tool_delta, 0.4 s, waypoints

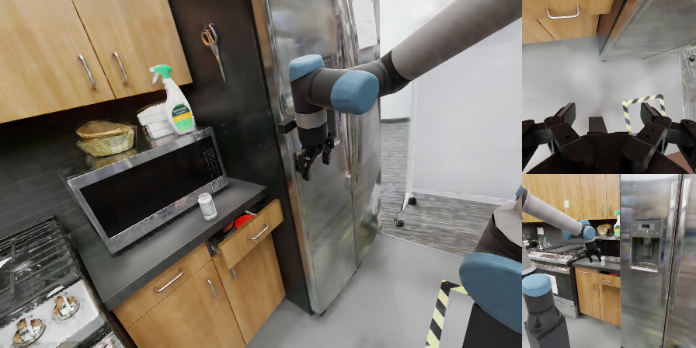R 107 289 613, 4 97 22, 78 -17 61, 82. Camera 483, -8 40 91, 98 20 0

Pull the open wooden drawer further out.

R559447599479517441447
